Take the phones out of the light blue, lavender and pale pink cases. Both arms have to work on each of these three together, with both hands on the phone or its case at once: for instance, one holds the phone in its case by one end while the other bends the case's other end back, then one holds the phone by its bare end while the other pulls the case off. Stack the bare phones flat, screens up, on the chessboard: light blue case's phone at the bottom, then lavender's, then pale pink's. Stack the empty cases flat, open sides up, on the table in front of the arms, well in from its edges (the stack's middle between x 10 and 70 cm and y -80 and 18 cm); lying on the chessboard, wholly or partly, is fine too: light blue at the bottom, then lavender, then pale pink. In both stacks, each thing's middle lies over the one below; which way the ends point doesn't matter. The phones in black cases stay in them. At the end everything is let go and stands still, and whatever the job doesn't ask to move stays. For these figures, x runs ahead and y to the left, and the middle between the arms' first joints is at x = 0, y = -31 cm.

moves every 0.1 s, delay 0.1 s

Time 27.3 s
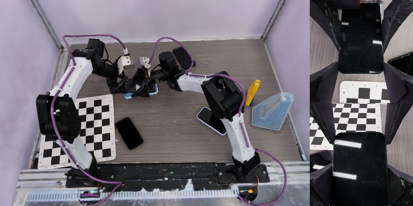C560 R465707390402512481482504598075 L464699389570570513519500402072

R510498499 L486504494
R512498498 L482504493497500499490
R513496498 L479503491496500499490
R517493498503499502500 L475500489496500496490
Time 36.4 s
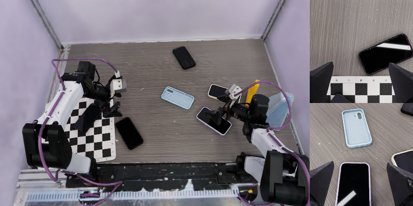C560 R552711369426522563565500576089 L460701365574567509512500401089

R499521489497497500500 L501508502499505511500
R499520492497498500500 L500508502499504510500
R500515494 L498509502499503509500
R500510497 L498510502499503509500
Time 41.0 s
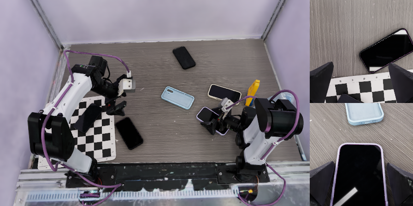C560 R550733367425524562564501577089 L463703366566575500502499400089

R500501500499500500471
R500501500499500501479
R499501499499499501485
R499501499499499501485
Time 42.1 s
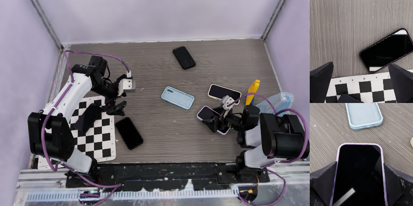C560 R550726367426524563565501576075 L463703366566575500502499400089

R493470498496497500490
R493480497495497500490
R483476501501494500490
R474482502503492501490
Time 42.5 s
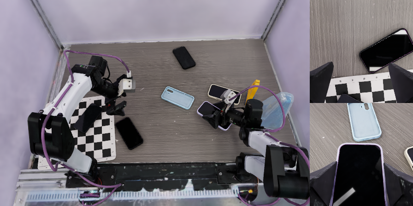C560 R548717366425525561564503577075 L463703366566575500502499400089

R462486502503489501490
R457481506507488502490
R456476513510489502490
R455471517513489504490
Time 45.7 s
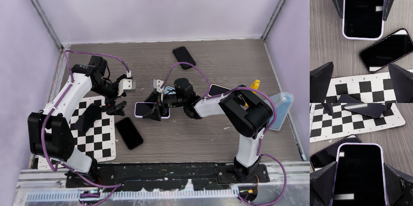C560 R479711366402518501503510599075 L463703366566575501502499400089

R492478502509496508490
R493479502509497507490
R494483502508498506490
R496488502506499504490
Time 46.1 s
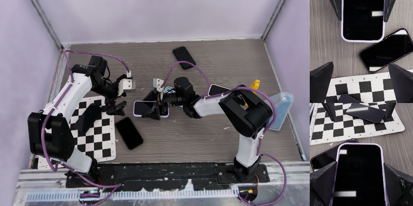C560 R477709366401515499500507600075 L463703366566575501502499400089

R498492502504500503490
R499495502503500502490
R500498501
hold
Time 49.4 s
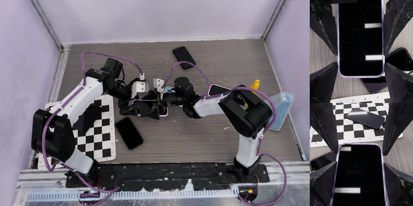C560 R477707366401512498499503600075 L476706365569573499499500400075

R500496501501500504500 L493513501498498491490
R499495502501500507500 L494513501498498484490
R499490502502500510500 L494510502499498478490
R498486502504500512500 L495507503501499474490
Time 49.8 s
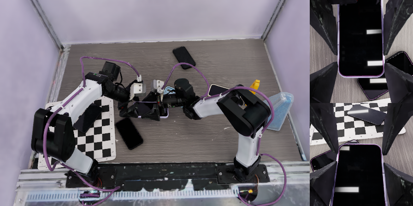C560 R477710365401513498499506600076 L476709364575566498499498400075

R499482502505499513500 L496504504502499472490
R499479503505500514500 L498502505503499471490
R499479504505500515500 L500502505503499470490
R500479504505500514500 L502501505503500472490
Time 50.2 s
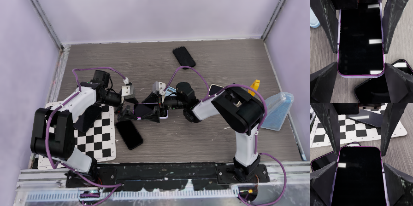C560 R477711364400506498499507600076 L475712364589545499501496400075

R501479505505500513500 L503500506503500474490
R500477504506500511500 L503497506503501479490
R500476503506499510500 L502494505503501483490
R499477502506499508490 L502494504503501488490
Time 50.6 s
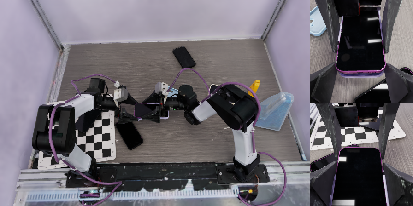C560 R477711365400501500500508600076 L475713364597526500501496400075

R498479501506499507490 L501495502503501491490
R498482500505498506490 L500497501502501494516
R498483500505499506490 L500498500501501495516
R498486500504499505490 L499500499501501496514
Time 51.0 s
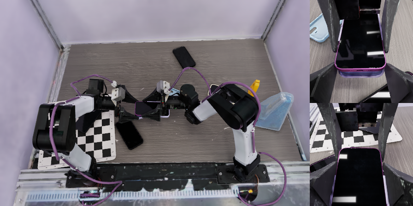C560 R478708366400497500500505600075 L476712365598519501501498400082

R498495500 L499500498500501497500
R499503501 L499500498
R499506501498500497490 L499498499
R499507501498500497490
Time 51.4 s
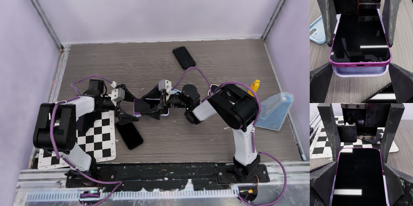C560 R477704366400491498498500600075 L476712365599517500500498400089

R500508501498501496490 L499498500500500501500
R500507501498501496490 L499498500500500503500
R499506500499501494490 L500494500500499509500
R499502500500500492490 L501489502500499516500
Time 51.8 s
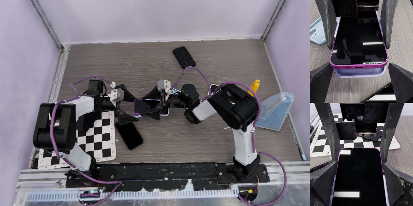C560 R477706366400494499498503600075 L476712364599517499500498400089

R498498500501500491490 L502485504502499521500
R498492500503500493490 L502484504503500522500
R498492500503500494490 L501489499502500522500
R499497499502500494490 L498494498500499520500
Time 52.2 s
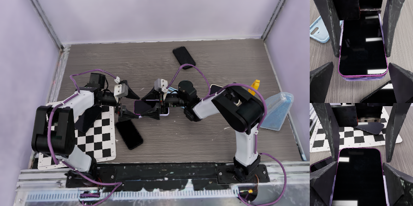C560 R477706366400502498498504600075 L477708366596529500500499400089

R499500499501501493490 L497495498500498520500
R499499500502501493490 L498492499501499520500
R499495500503501495490 L498490500502499518500
R499493501503500497490 L498491500502499514500
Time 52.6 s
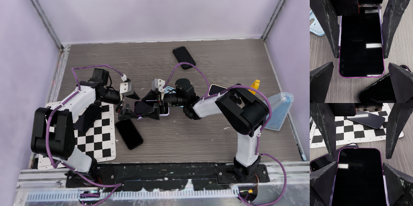C560 R477708366401510498499505600075 L477707366590543498500497400089

R500493501503500499490 L496494500502499510500
R500493500 L497495499502499507500
R500492500503500501490 L498493501503499505500
R499491500503501502490 L499492503504499505500
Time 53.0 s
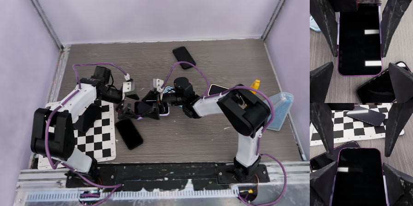C560 R477709366401513498499505600075 L476708365588548498500495400089

R499490501503501502490 L500491503504499504500
R499492500 L500491503504500503500
R499495500 L500494502503500502500
L500498500
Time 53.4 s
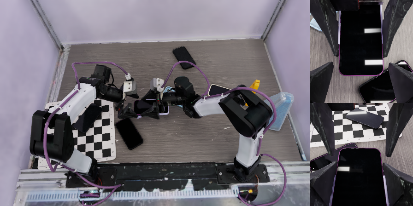C560 R477706366401512499499503600075 L476705366586551500501499400089

hold
hold
hold
hold
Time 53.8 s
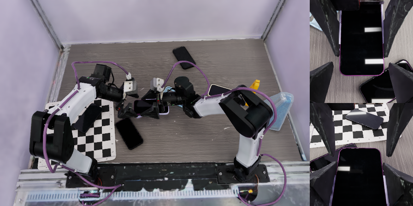C560 R477706366401512499500503600075 L476705366585552500501500400089

L500502499
L500503499
R500502500 L501505499
R501503499 L501506499
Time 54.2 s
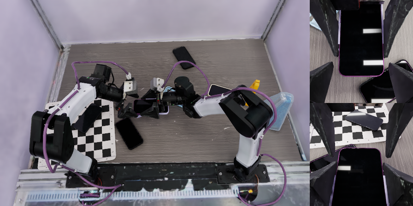C560 R476706366401511499500502600075 L476705366585552500501499400089

R501503499 L501507498
R501503499 L500507498
R501503499 L500507498
R501503499 L500506498
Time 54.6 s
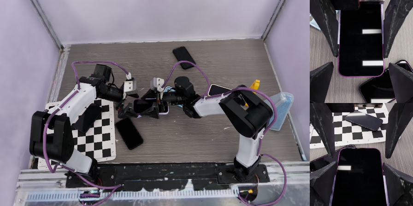C560 R476705366401511499500502600075 L476705366585552500501499400089

R501503499 L500506498
R501503499 L500506498
R501503499 L500505499
R501503499 L501503500
R501503499
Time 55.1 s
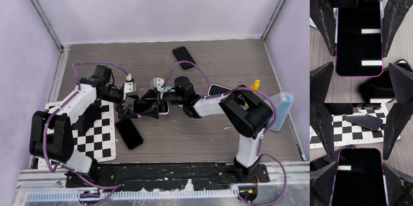C560 R476705366401511499500502600075 L476707365585552500501499400089

R500503499
R500502500
hold
hold
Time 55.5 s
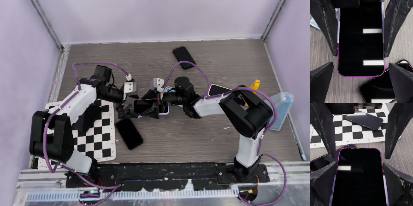C560 R477706366401511499500502600075 L476707366585552501501500400089

L500500499499500500472
L500500499499500500472
L500500499499500500479
L500499500499500500490
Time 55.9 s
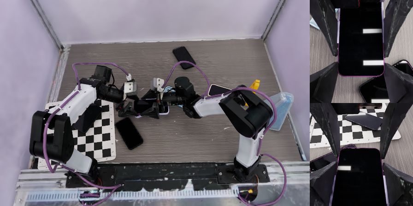C560 R477706366401511499500502600075 L476707366585552501501500400071

L500498500499500501490
L500498500499500501490
L500493500499500505490
L500489501499500509490
L499485501499500512490
L499484501499500512490
R500503500 L499485501499500510490
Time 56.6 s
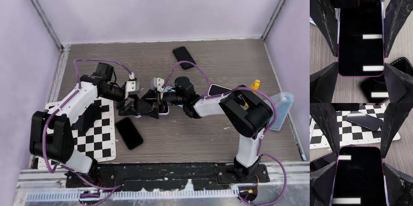C560 R476705366401510500500501600075 L476705366581558500501500400071

R501504499 L499486500499499509490
R501505499 L498486500499499508490
R501505499 L498486500500499509490
R501504500 L497487501500499508490
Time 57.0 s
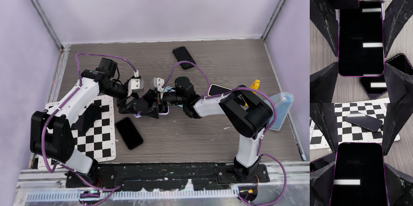C560 R476705366401510499499501600075 L476703366576565500500499400071

R501504500 L498489502500499506490
R501504501 L497491502500499503490
R501503500 L497492502
R501503500 L497492502
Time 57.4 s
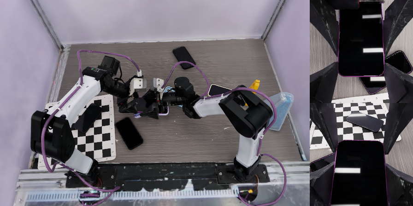C560 R476705366401510499499501600075 L476702365572569499500499400071

R501503500 L498492503
R501503501 L498492503
R502503501 L499494503
R502504500 L500495502
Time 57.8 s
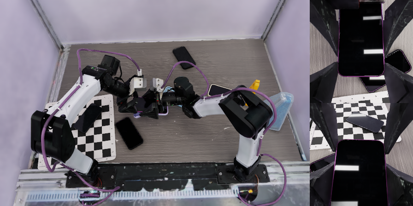C560 R476705366401510498499501600075 L476701365571570499501499400072

R502505500 L501496501
R502505500 L501497501
R502505500 L501497501
R502505500 L501497501
R502505500 L501497501
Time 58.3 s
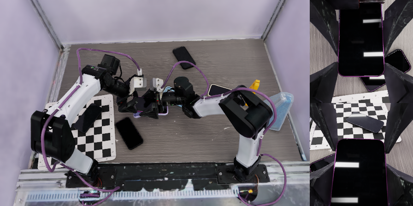C560 R475705366401510498498501600075 L476700365571570499501498400072

R502504500 L501498501
R502503500 L501498501
R502503500 L501498502
R502503500 L501498502
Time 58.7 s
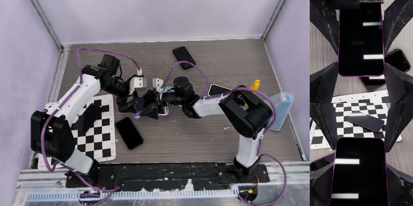C560 R476705366401511498498501600075 L476700365571571499501498400072

R501502500 L501498501
R501502500 L500498501
L500498501
L500498501
L500498501
R501500501500500500506 L500499501
L500499502
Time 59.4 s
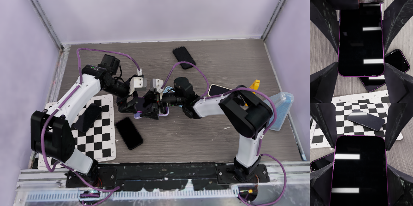C560 R476706365401511498498502600075 L476700365571570499500498400072

L500499502
hold
R498497500
R498497499
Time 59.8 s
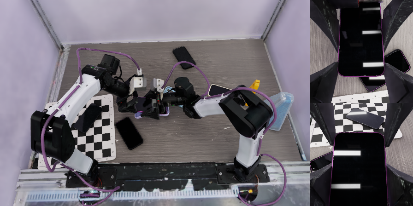C560 R477707366401512499499503600075 L476700365571570499501498400072

R498497499 L499499501
R500497499501499501508 L497499500
R503497499 L495500500
R506497499 L493500500
R508496499 L491501500
R509495497 L490502499
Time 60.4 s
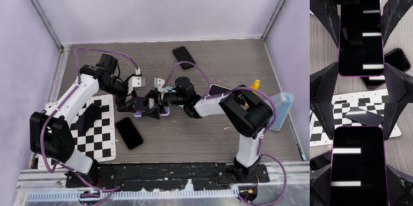C560 R478707367401513500500503600076 L474699365571570500502499400072

R509492496502498502500 L490502499
R510489495502498502500 L488500498500502499490
R512486495503497503500 L486498498500502498490
R514481496504497504500 L482496496499502496490
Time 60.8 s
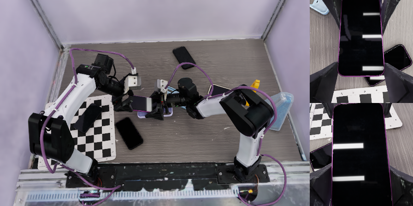C560 R482711367401516500501507600075 L471699366572570501502500400072

R518478496505497505500 L478494496498502494490
R521476500506499506500 L472495494499500492490
R523477504507500506500 L468497493499498491490
R522477516508505505500 L466505487498492490490
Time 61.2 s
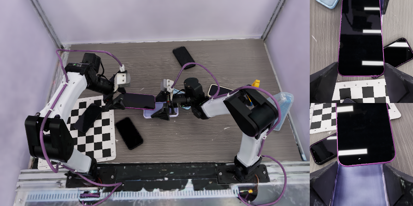C560 R489713367401517502503510599075 L462696369575566506506502400072

R521476527509510505500 L467513479496488490490
R520476535510514505504 L468521474494483489490
R520477540511517504500 L468524477495481489490
R520477545511519504500 L468524482497479489490
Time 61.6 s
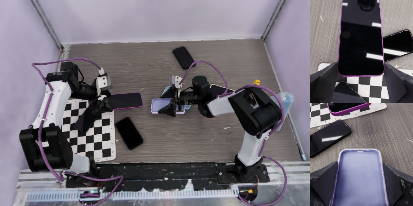C560 R497714374402517512514511599075 L448697366577560521524504403072

R520477547510520504500 L468524486498479489490
R519478548510521503500 L468524486498479489490
R518480548509521503500 L469524487499479489490
R515482544508519503500 L469525486500479488490
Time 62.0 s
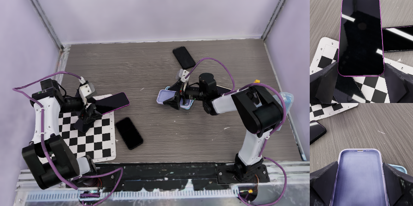C560 R504714385406518530532507594075 L434701363572555543549504413072

R513482542508517503500 L470525486501479488490
R508483535509512504500 L470524487502479488490
R503482529510509505500 L471523488503479489490
R499484521510505505500 L473522489504480489490
